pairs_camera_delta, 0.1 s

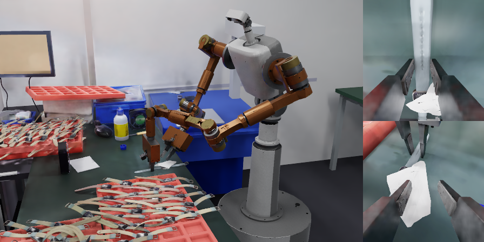R -80 178 1913, -54 83 -15, -62 -27 74, 36. L -146 227 1852, -1 94 34, -34 -32 88, 20. Camera 860, 0 -94 -34

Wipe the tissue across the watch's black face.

R: position x=+3 y=-3 z=+3 rotation rx=+0.6 ry=+0.1 rz=+0.1 grip=+1 | L: position x=+0 y=+0 z=+0 rotation rx=+0.0 ry=+0.1 rz=+0.0 grip=-3
